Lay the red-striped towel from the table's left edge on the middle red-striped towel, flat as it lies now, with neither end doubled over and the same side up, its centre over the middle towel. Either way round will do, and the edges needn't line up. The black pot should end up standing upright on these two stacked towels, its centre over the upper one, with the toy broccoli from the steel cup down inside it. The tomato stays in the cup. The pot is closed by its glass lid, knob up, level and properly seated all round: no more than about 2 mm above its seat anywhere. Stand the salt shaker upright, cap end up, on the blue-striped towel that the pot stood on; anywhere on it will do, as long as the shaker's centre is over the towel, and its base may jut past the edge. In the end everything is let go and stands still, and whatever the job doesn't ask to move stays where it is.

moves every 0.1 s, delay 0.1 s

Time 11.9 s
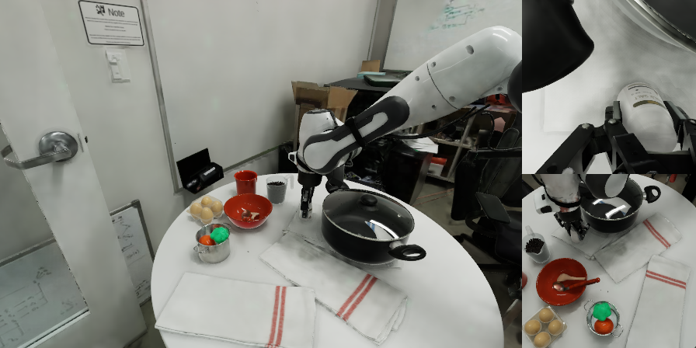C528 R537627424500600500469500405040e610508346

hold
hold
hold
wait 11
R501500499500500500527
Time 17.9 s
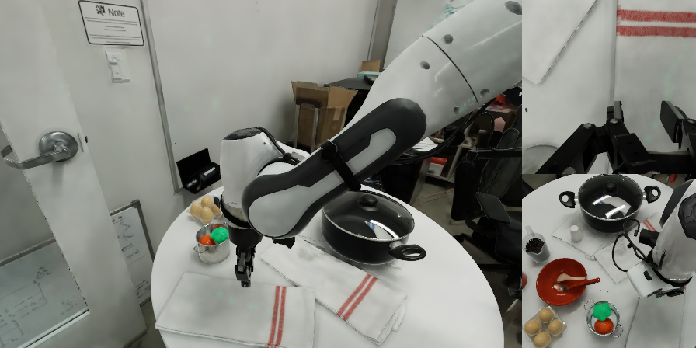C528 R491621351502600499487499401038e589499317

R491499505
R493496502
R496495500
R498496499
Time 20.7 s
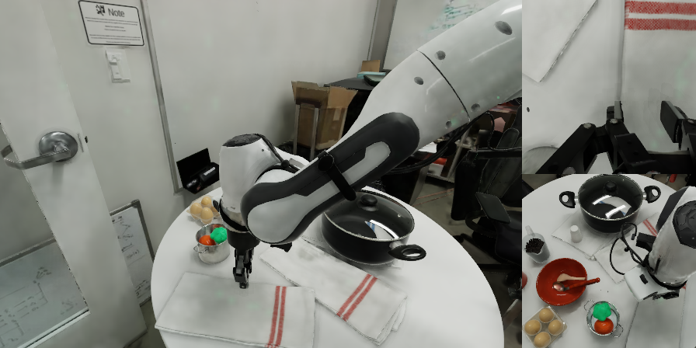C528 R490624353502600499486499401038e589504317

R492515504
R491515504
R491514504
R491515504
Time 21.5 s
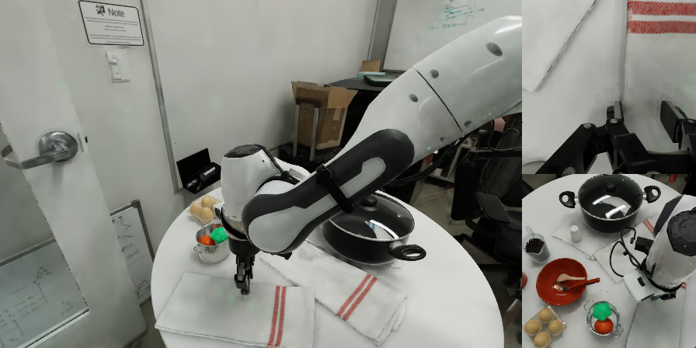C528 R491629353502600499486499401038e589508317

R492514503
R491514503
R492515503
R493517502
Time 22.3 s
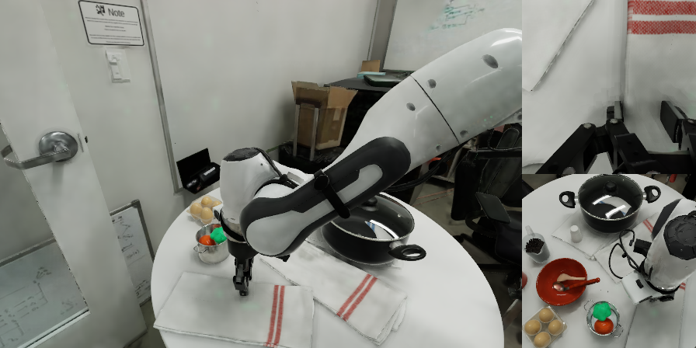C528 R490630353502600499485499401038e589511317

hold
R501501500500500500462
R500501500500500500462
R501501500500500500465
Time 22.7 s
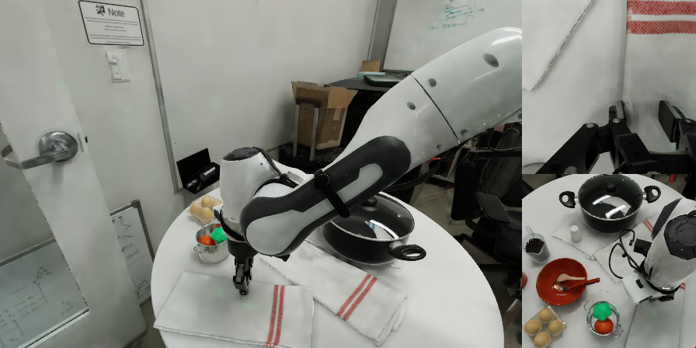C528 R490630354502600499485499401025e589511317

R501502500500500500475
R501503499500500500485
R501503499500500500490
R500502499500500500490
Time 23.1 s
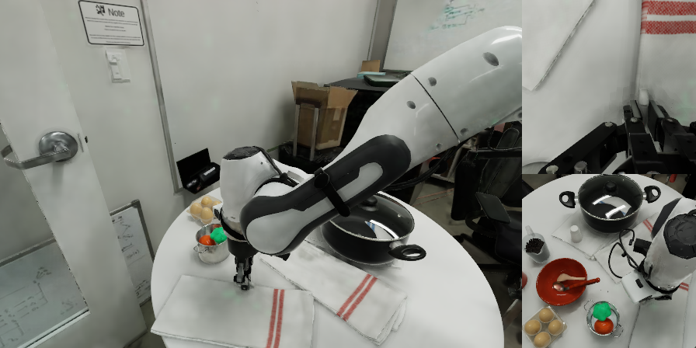C528 R490630354502600499485499401010e589510317

R500502499500500500490
R500502499
R500502499
R500502499
R500502499
R500502499
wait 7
R500491498
R500480496500500501490
R502469494500501502490
R502459493
R507450490500504502490
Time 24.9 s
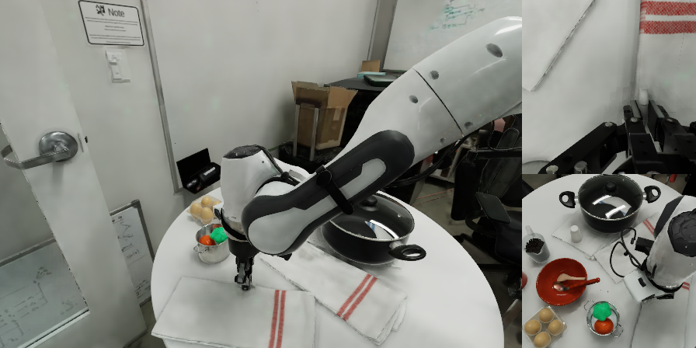C528 R490627352501600499486500401010e589504317

R511445487500508502490
R518444484500510501490
R523444482500511501490
R530447482500512500490
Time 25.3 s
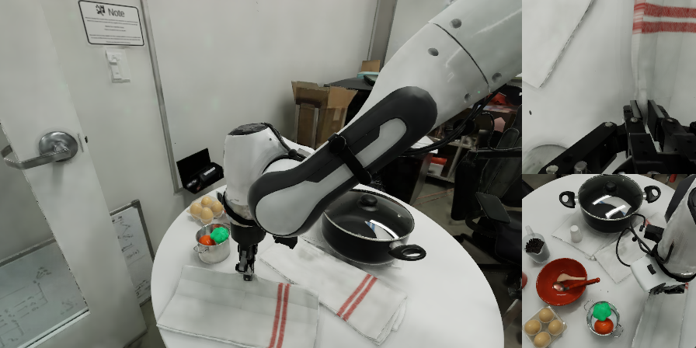C528 R493614349501600499479499402010e591489316

R535450483500513501490
R540458486501516501490
R543464488501519501490
R547472491501521501490
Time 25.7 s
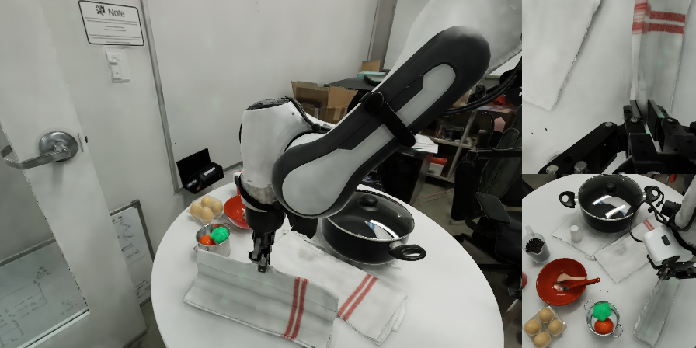C528 R504605345501600499464500407009e596473313

R549477493501522502491
R549483497501523502490
R548487499501524502491
R543492503502520501490
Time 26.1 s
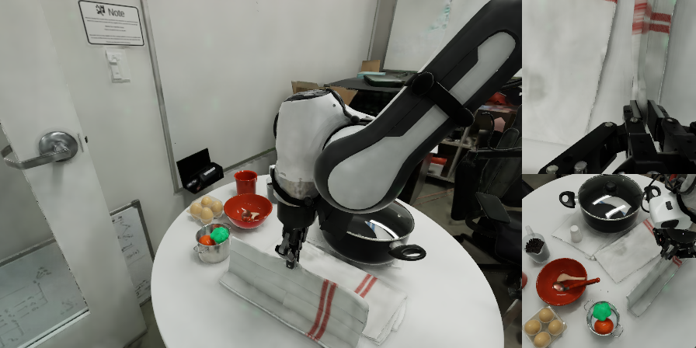C528 R520603346502600499444501417009e601463311

R536497506504516499491
R528503510508510497490
R521509513510505495490
R514514517512501493490
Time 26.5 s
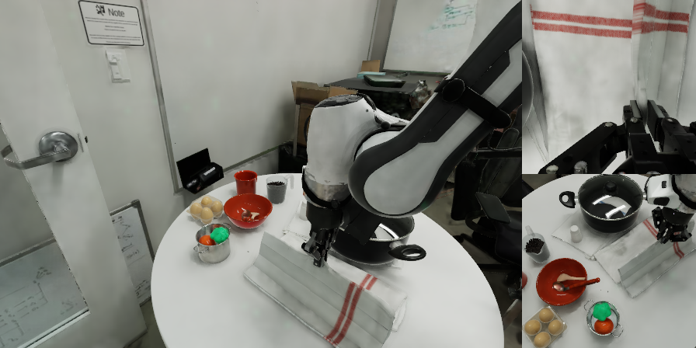C528 R534606349507600503432507427009e603459309

R510519520513499493490
R507524524514498492491
R507528526514498492491
R505530528514497491491
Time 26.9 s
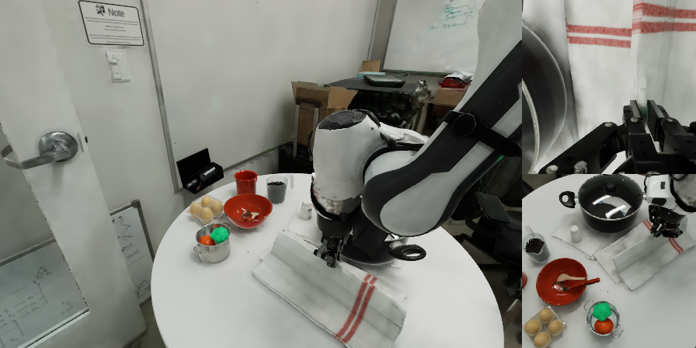C528 R543611354517597514433522429009e599462305

R502531529514497491490
R498529528513497492491
R496526526512497493491
R494521523510497494491
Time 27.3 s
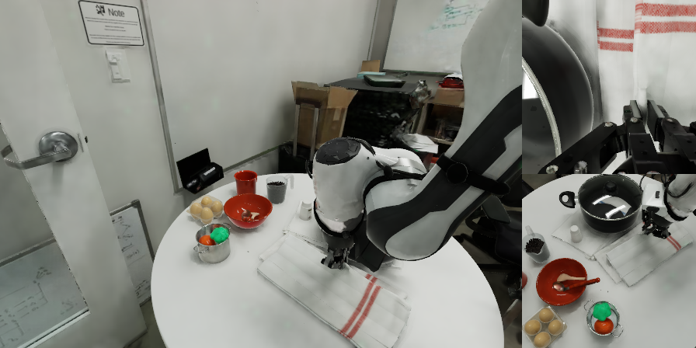C528 R549619361526593524436536432009e594469302

R493517521509497495491
R489511515507497497491
R485506510505497498490
R483503506503497499491
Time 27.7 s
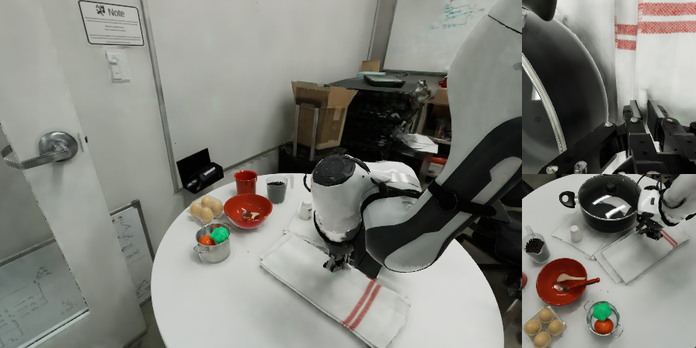C528 R552623365530591529438542434009e591473300

R482501505503497500491
R483501504503497500491
R483501504502497500491
R485502502
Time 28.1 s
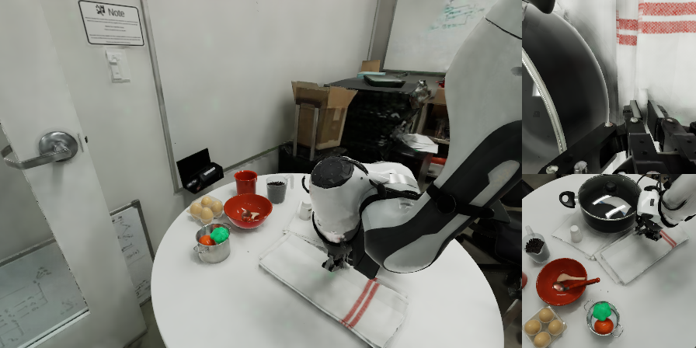C528 R550623366529591531439542433009e591475300

R489502501
R494502500
R497502499
hold
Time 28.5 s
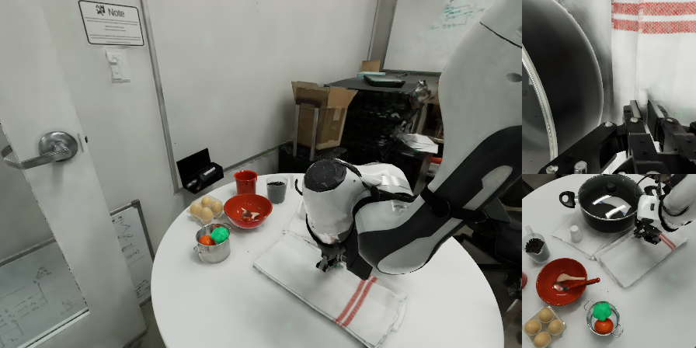C528 R547624367529590533440544433009e590476300

hold
hold
hold
hold
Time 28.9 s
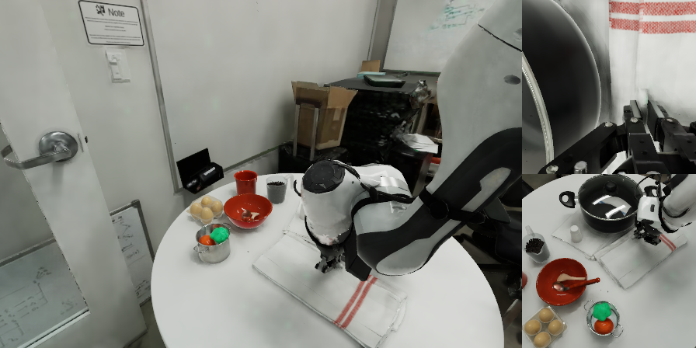C528 R547624367529590532440543433009e590476300

hold
R501498499
R500498499
R500498499
R500498499
R500498499
R500498499
R500498499
R500498499
R501498499
R501498499
R502499499
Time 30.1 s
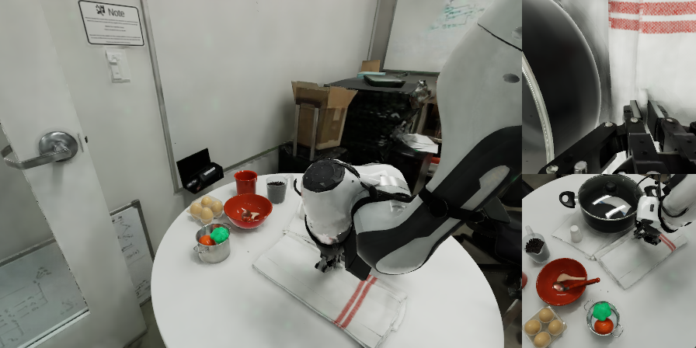C528 R547624367528590532439543433009e590476301

R502500499
R503500499
R503500499
R502500499
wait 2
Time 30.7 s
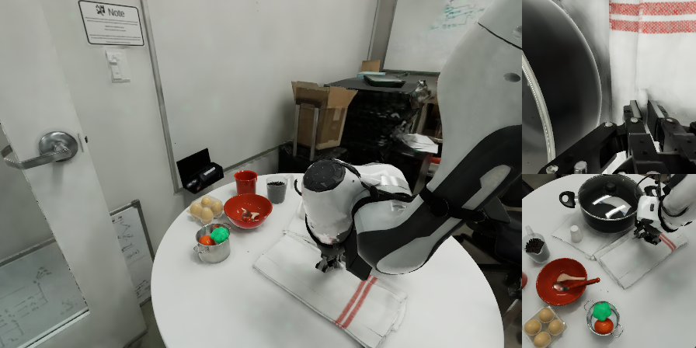C528 R547624367529590532439543433009e590476301

hold
hold
R500500500500500500516
R500500500500500500516
R500500500500500500515
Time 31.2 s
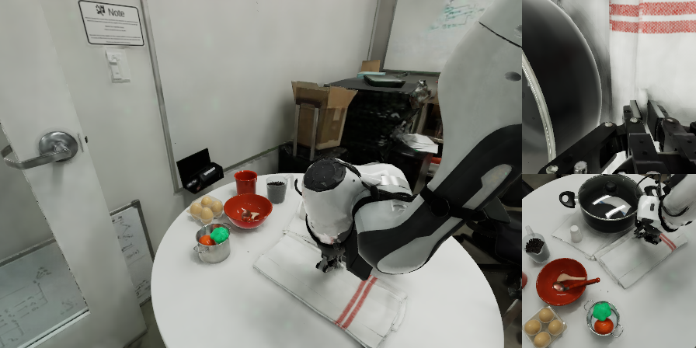C528 R548624366529590532439543433018e590476301

R500500500500500500507
hold
hold
hold
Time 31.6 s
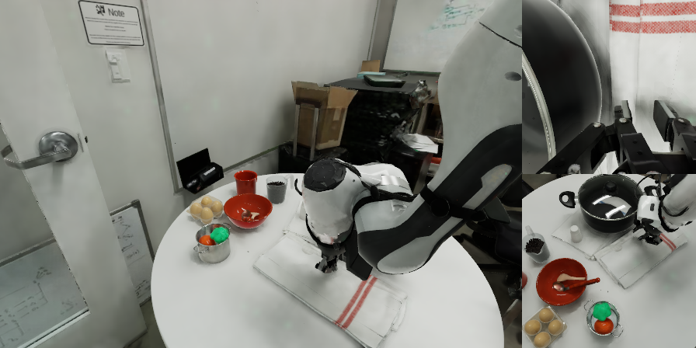C528 R548624366529590532439543433025e590475301

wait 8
R497483498
R495466495
R493444492
R493428489
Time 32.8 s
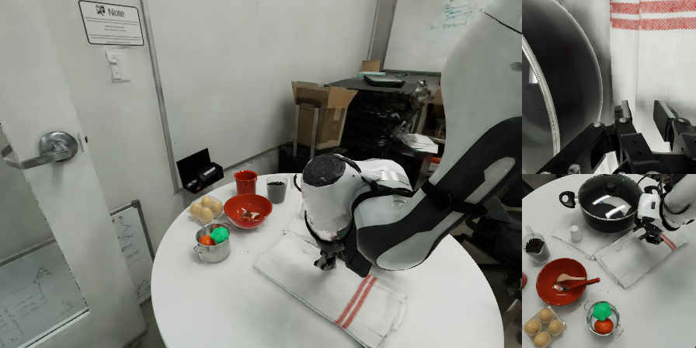C528 R546618366528591532439542433025e593471300

R498419492
R503416495
R516428508495499503511
R527441519490498507511
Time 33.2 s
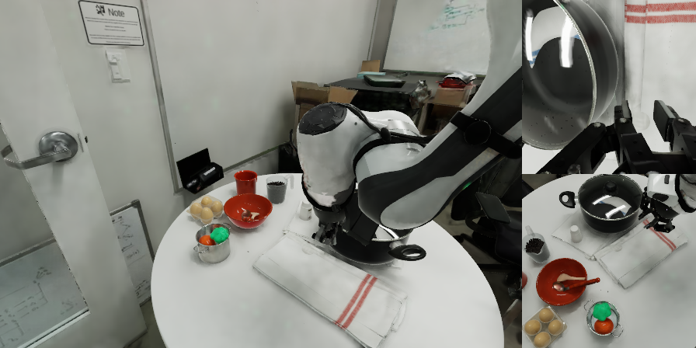C528 R543595365527591531439542433028e601457299

R541460535485497511520
R549473545482497515512
R550484551480497518522
R549489552480497519513
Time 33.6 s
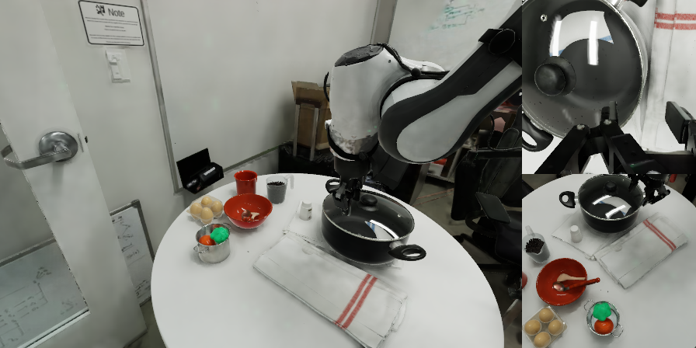C528 R557584377518597517438524426049e615446307

R540497546483497518519
R532504541486498516511
R521516532492498511507
R514525526497499507500
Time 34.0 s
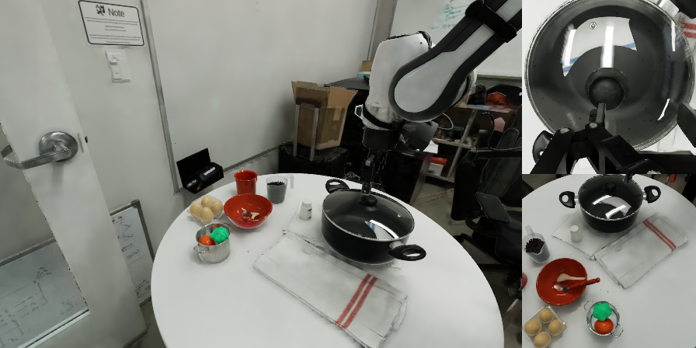C528 R572583391503600500438502422068e625444318

R502523517499500504500
R495520510500501503500
R490515507501501503500
R489510508501501503500
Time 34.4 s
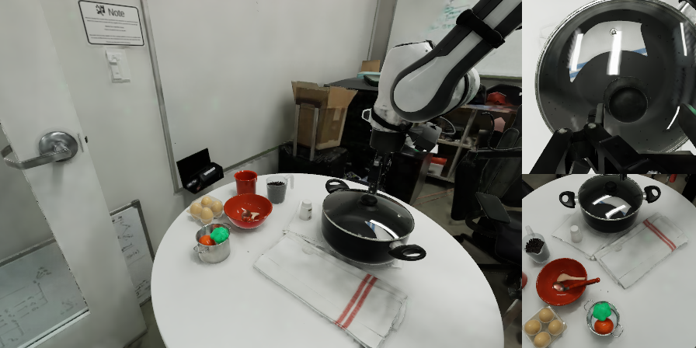C528 R575586393502600498439500421068e626445322

R491508509501501503500
R492508510501502502500
R494508510
R495507508
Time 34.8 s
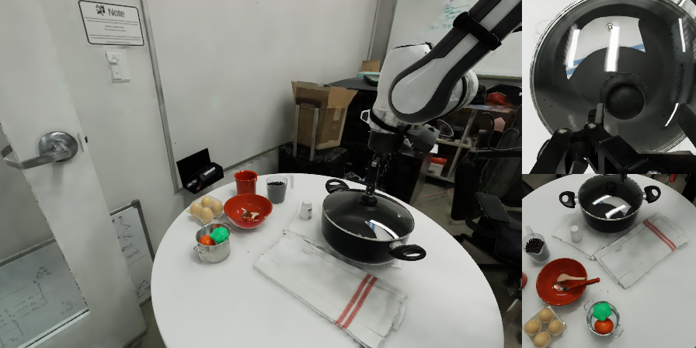C528 R573587394500600499438499421068e626446322

R497505506
R499502503
hold
R501498500
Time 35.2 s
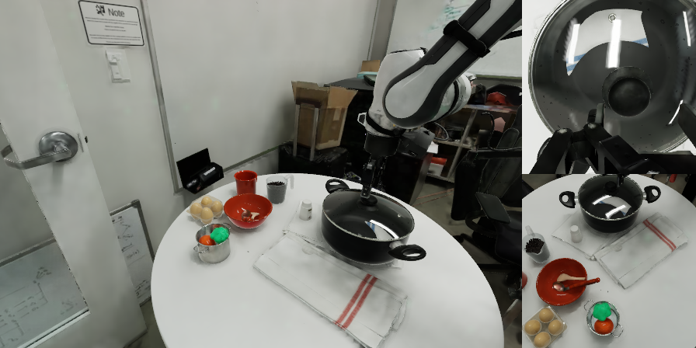C528 R572589396500600499438499422068e624447324

R501497499
R502498499
R502498499
R502498499
R502498498
R501498498
R501498498
R501498498
R501498498
R501498498
R501498498
R501498498
R501499498
R502499497
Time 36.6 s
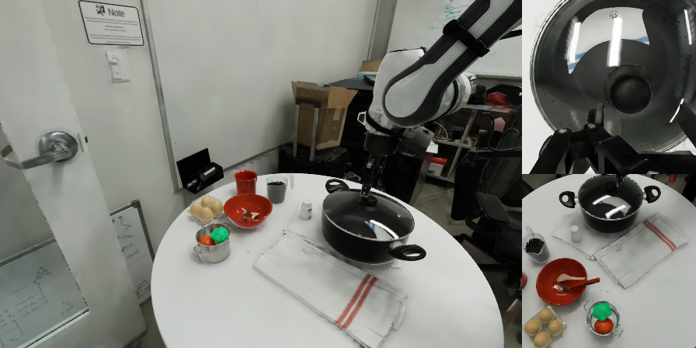C528 R572589396500600500438500422068e624447324

R502500497
R501500498
R501503499
R501506500
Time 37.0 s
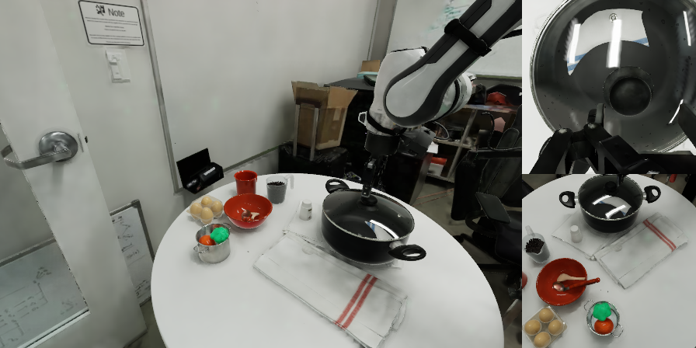C528 R573589396500600499438499422068e624447324

R501508501
R501511502
R500513504
R500515505
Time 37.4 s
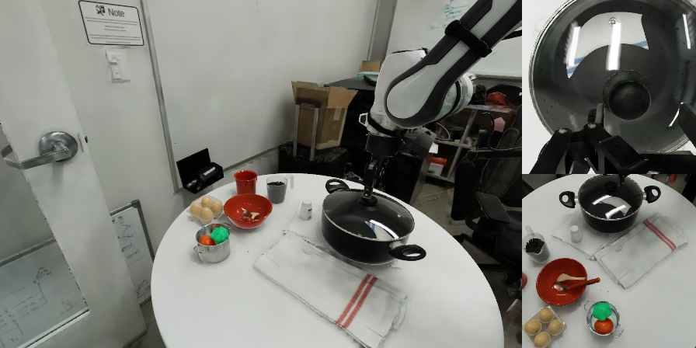C528 R574589395500600499438499422068e624447324

R499517507
R498516508
R497517509
R496517509
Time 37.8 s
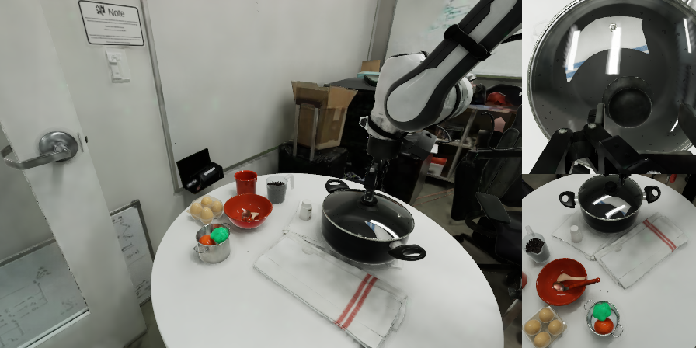C528 R575591394501600498438499422068e624448324

R496519509
R495520510
R495520510
R494520510
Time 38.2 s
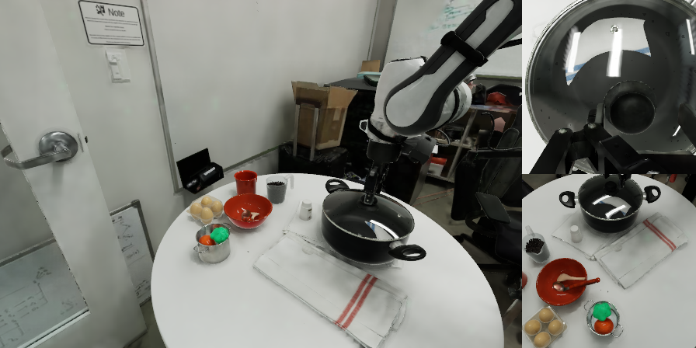C528 R575594394502600498438500422068e623449325

R493520510
R492518510
R492516510
R491513510
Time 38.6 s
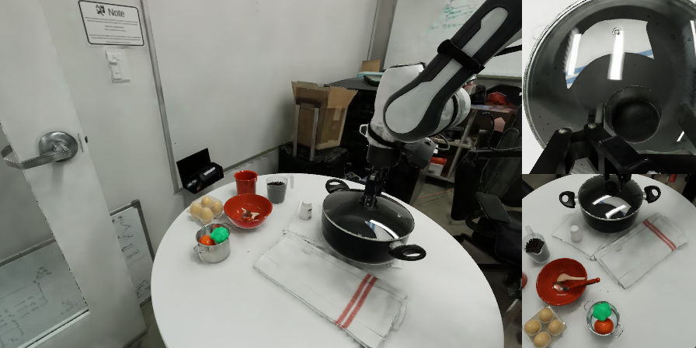C528 R576596394502600498438500422068e622450326

R491511510
R491510510501500503500
R491510510
R493510508
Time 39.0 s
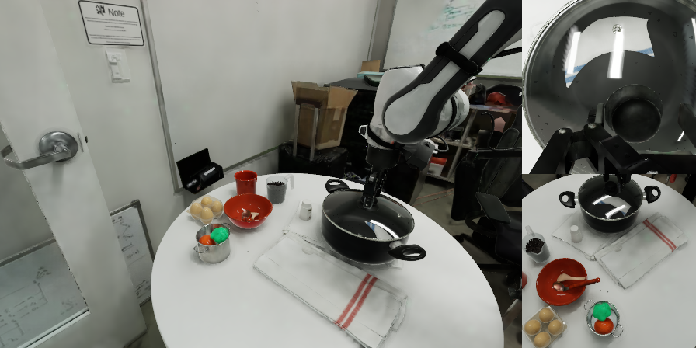C528 R575597395500600499438499422068e622451327

R496508506
R497505503
R498501501
R499498499
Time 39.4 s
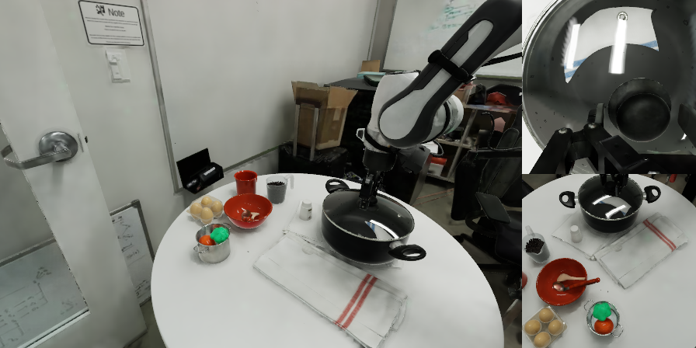C528 R574600397499600499438499422068e621453329

R500497499
R501497499
R501497498
R501497498
R501497498
R501497498
R501497498
R501497498
R502498498
R502498498
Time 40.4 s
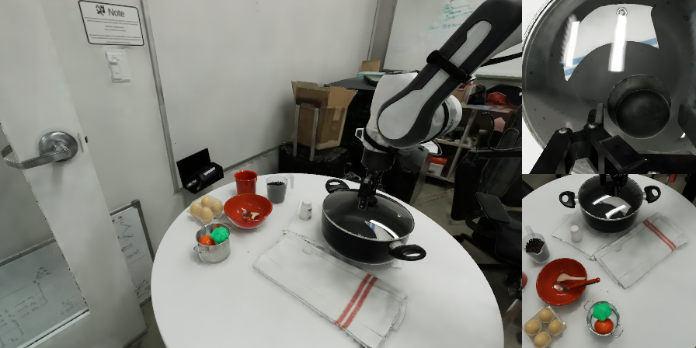C528 R573599397499600499438499422068e621453329

R502499498
R502499497
R502500497
R502500498
hold
